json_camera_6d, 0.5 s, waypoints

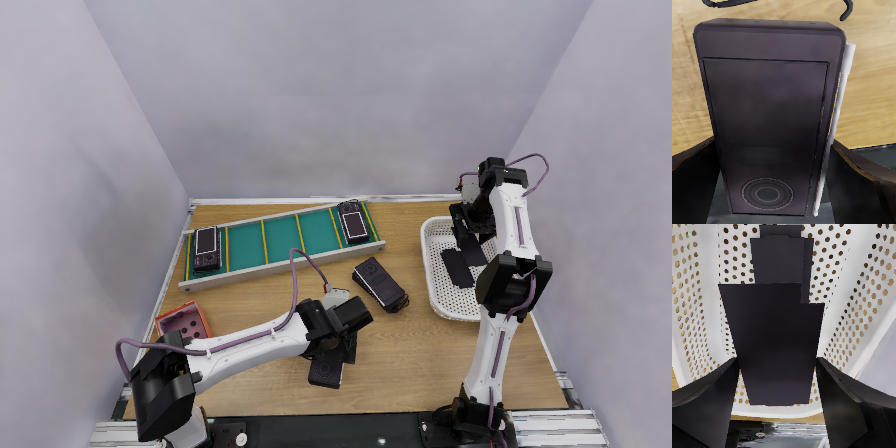R 385 46 897, -1 47 88, 99 -12 8, 62. L -16 315 763, 7 36 93, 99 10 -11, 76. Camera 887, -1 -62 -78
{"right": {"position": [0.385, 0.046, 0.897], "rotation": [-0.139, -0.877, 0.461, 0.990, -0.118, 0.075], "gripper": 0.062}, "left": {"position": [-0.016, 0.315, 0.763], "rotation": [0.129, -0.926, 0.354, 0.989, 0.096, -0.110], "gripper": 0.076}}

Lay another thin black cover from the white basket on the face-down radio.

{"right": {"position": [0.381, 0.051, 0.874], "rotation": [-0.138, -0.861, 0.490, 0.990, -0.110, 0.086], "gripper": 0.049}, "left": {"position": [-0.019, 0.352, 0.812], "rotation": [0.083, -0.935, 0.345, 0.997, 0.075, -0.035], "gripper": 0.061}}
